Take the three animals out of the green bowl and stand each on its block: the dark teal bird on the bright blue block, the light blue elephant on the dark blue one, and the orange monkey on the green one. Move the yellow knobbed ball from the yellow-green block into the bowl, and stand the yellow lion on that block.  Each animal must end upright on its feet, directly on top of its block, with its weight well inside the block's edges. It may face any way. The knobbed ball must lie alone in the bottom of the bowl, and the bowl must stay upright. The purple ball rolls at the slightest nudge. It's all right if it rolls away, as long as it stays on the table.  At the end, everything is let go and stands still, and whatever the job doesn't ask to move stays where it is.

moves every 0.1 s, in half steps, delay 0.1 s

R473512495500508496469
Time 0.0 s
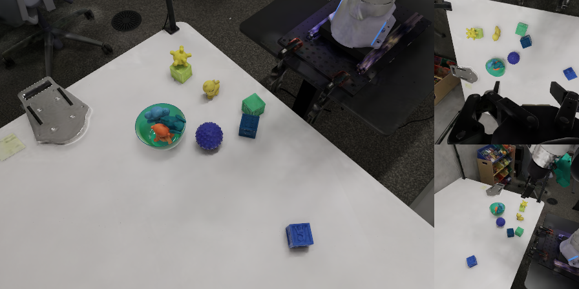C564 R540588372463593493575525438088e646520464

R446524493500518489469
R425532488501526487472
R409542485502530482482
R405550481504532481491
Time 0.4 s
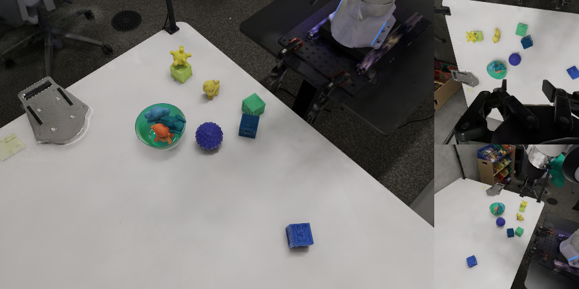C564 R535591372466594495571522433062e642516459

R402556478503532480500
R419546477502526484500
R421548479502528484500
R421550479502528484500
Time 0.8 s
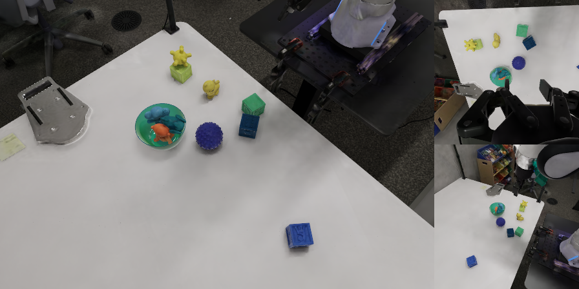C564 R523600371474597501562517424057e628506444

R416554481502532482500
R427546483501526485500
R425550482501528485500
R424554480501528485500
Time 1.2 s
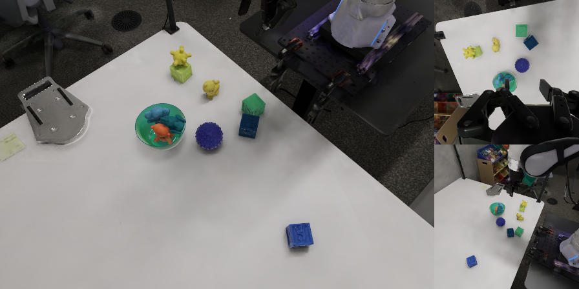C564 R515607370481598505554514417057e617502435

R419560477500532483500
R430552479501526485500
R428556478501528485500
R426560479501530485500
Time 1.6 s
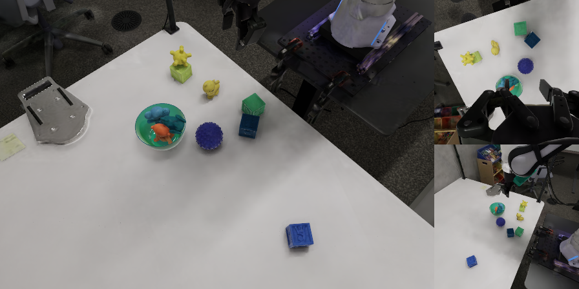C564 R506617368490599508543512411057e601502426

R421564479500532483500
R433554483501528485500
R432556483500528483500
R432560483502530482500
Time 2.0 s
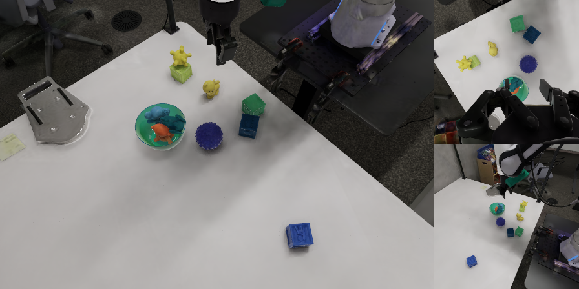C564 R497626366497600509532509406057e587504418

R427564483503532480500
R439552485502528484500
R436558484502528482500
R436560484502530482500
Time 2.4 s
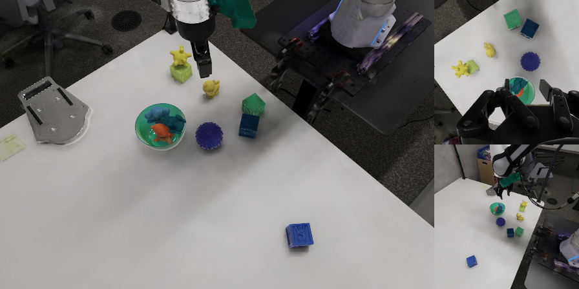C564 R489635365505599509521508402057e574510412

R430564484503532480500
R439554485502528484500
R436560484502528482500
R436562484502530482500
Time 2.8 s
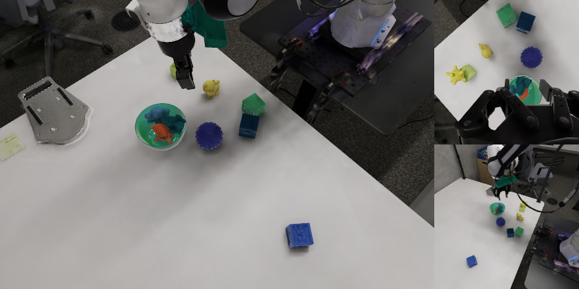C564 R481644364513599508509507401057e563518408

R432568483503532480500
R439556485502526484500
R438562483502528484500
R438566483502530482500
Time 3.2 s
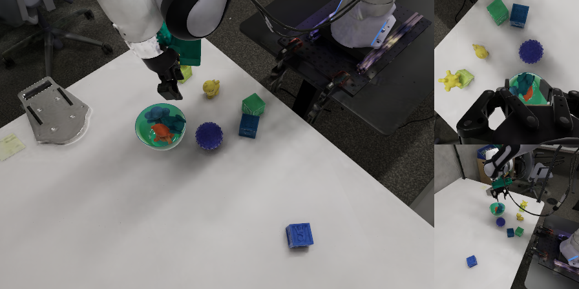C564 R474654363521597507497508400057e552528404

R435568482503532480500
R442560483502526484500
R447558486502524484500
R458550484501522487500
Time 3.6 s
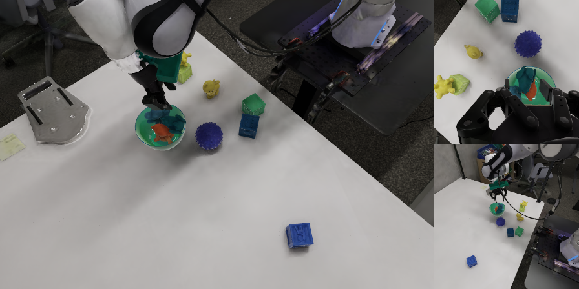C564 R468662362529596505486509401057e544538402

R465542486502520489500
R467534487500518489500
R472528489501516491500
R475520490501514491500
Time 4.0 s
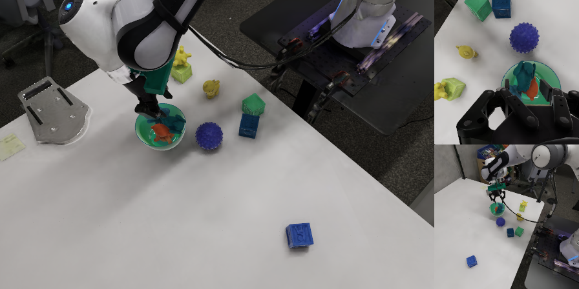C564 R464670360534594503478511403057e538549400

R480516493502512493500
R482514492502512493500
R483512494500512494500
R485512493500512494500
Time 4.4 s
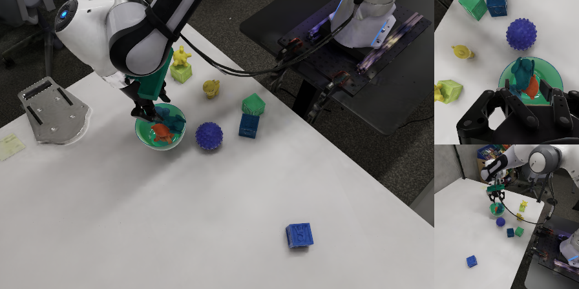C564 R462673360536593502475512404057e536554400

R485508495500510494500
R490504495500508496500
R492500497500506496500
R494496496500504496500
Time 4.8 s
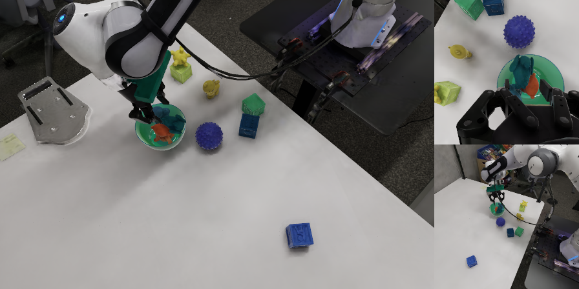C564 R461675360537593501473512405057e535557400

R494494496500504496500
R494492496
R495494498
R496498500
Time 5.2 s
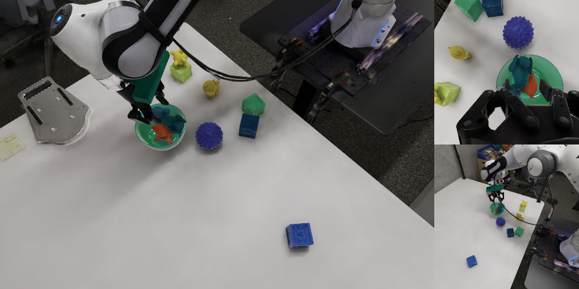C564 R461674359538592501472512405057e535558400

hold
hold
hold
hold
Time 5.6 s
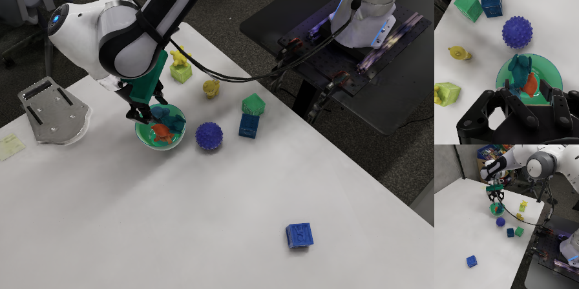C564 R460675359538592501471513405057e534560400

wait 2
R509516501500498500500
R517534500500494500500
R522546500
R523550498498494501500
R518544497499494503500
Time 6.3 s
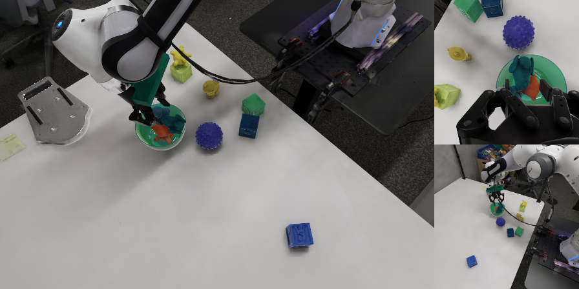C564 R462678360540592501471514405057e534561400

R516536496497494503500
R512524498497494503500
R511518496497494503500
R509512496497494503480
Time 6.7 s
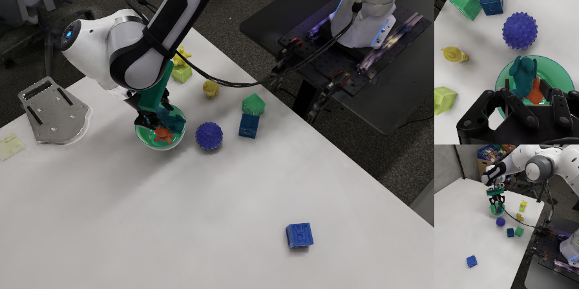C564 R463683360540592502472514405057e534563399

R507508495497494503480
R507506495497494503483
R507506495497494503493
R505506496497494503500
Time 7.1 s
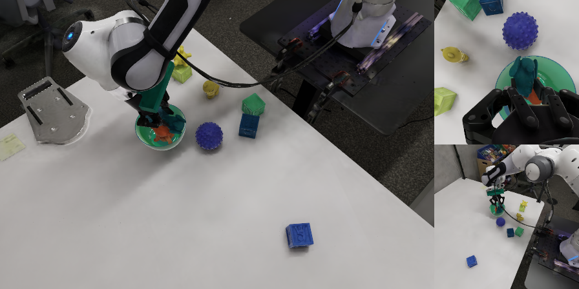C564 R464684360540592502472514405038e534563399

R505506496497494503500
R507504497497494503500
R506500500
R505496502
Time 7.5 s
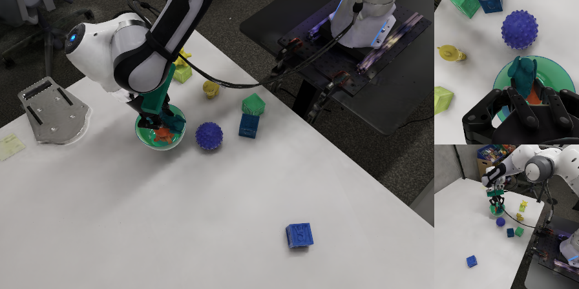C564 R464685359539592501473513405038e534563399

R503490503
R503490503
R501492502500500500462
R501496502500500500462
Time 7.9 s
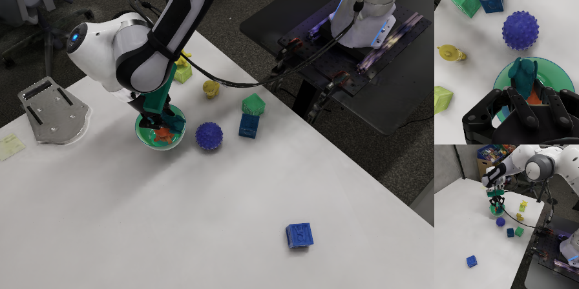C564 R464684359538592501474512404036e534561399

R501500502500500500464
R501502502500500500473
R498504501500500500479
R498504501500500500480
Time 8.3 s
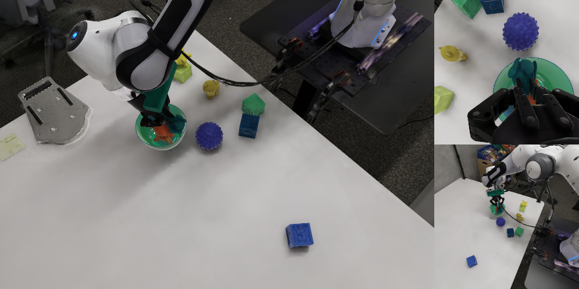C564 R464684359538592501474512404020e534560399

R498504501500500500480
R498504501500500500480
R498504501
R498504501
R498504501
R498504501
R497492497
R496480495
R496458489
R494436483
R493406477502500499482
R496384472503502497484
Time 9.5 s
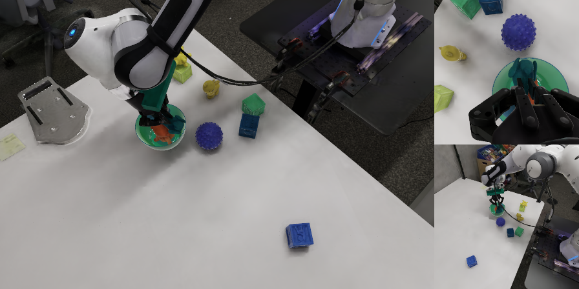C564 R464681358537593500474511404016e535559399

R498404479503502497485
R499434487506504498485
R502466495506504498490
R506486498506504498490
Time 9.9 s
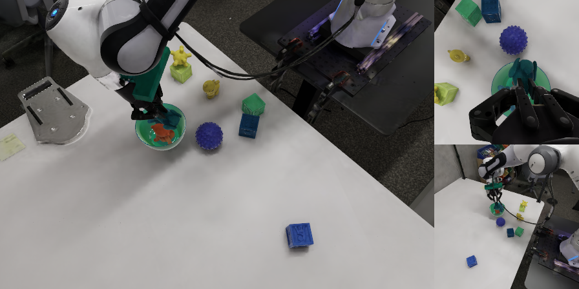C564 R462668355537593499475509404015e536554399

R506492500506504498490
R506492500506504498490
R506492498506504498490
R502492499
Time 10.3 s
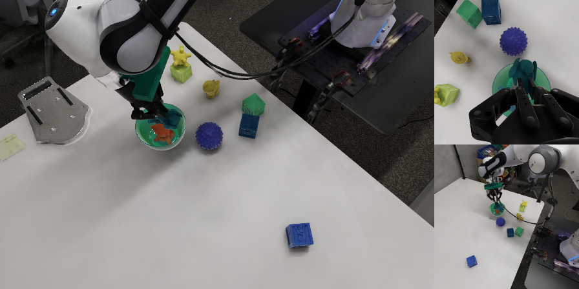C564 R463668355538592500474511404015e537554399

R497492499
R494494502
R495498504
R497500503
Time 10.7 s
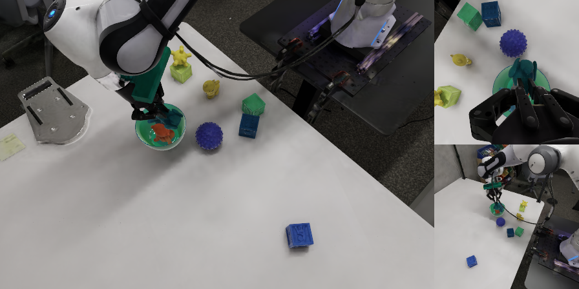C564 R464667354539592501473512404015e537554399

hold
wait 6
R521496481501500508490
R544490464503502514490
R559488454505502519490
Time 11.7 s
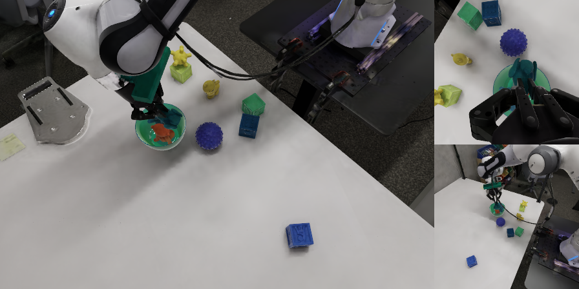C564 R464667353537593501473512404015e538552397

R579484449507502523490
R588482451507504525490
R592482456506504526490
R575484478505504519490
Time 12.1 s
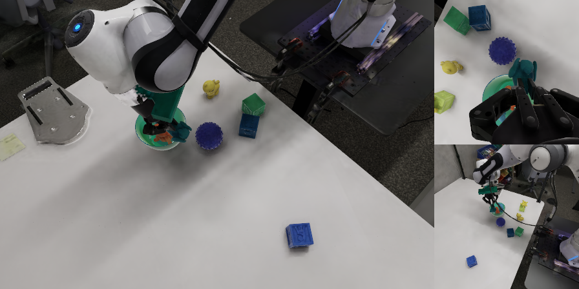C564 R473667342527596504471512405014e545544393

R574488480503504520490
R575490478504506522490
R582494469506506526490
R571494477503504520490
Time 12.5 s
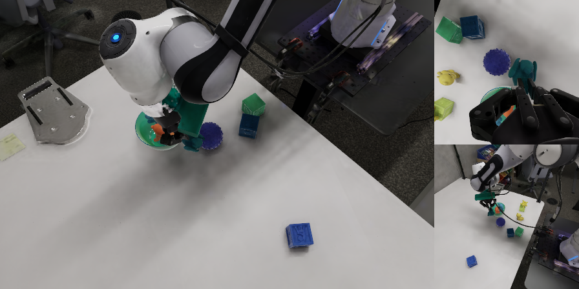C564 R481666336519598505469511406014e552537390

R575494472504504522490
R574494470504504522490
R579494466504504526490
R565494475503504520490
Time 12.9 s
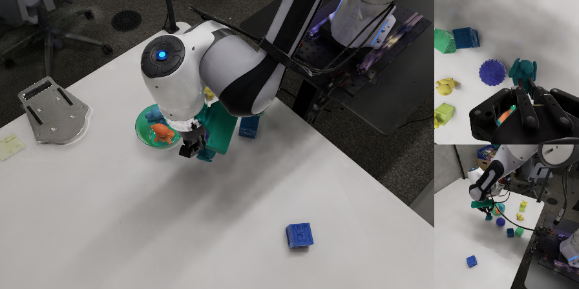C564 R491666329507599509466511407014e560532386

R570496471502504521490
R570496469502504521490
R576498463503504525490
R564498471501502519490
